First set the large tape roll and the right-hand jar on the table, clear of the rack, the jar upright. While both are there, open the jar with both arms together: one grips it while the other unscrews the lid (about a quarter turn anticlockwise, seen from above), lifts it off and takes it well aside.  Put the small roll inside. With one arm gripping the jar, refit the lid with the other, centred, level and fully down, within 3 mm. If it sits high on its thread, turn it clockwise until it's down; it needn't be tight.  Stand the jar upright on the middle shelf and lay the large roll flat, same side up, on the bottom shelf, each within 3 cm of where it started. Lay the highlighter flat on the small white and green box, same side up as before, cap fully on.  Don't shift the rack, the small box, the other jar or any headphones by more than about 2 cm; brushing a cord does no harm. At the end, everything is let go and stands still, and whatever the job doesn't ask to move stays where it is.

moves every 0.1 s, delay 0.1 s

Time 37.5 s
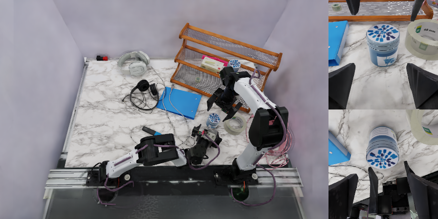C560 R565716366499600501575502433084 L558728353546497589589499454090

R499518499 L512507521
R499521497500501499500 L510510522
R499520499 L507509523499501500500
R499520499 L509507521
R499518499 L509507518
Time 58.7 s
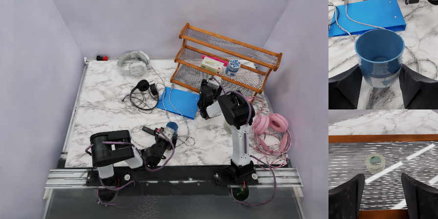C560 R572730424546512588588497453059 L508724347546513588589498454061

R500497518504497502500
R500498517504497501500
R499499516504497501500
R499499517504498501500
R498499515504498502500
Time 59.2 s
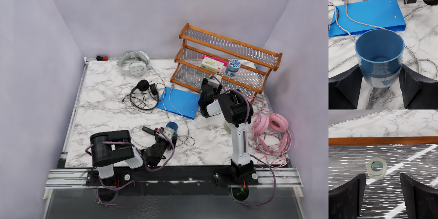C560 R573732428546511588589498454057 L508724347546513588589498454061

R498498513503497502500
R498498510503497501500
R498498509502498501500
R497498508502498501500
R497498508502498501500
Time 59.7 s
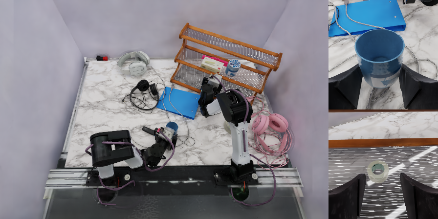C560 R574732429546510588589499454057 L508724347546513588589498454061

R497498508502498501500
R498498507
R498498505
R499498503
R499498501
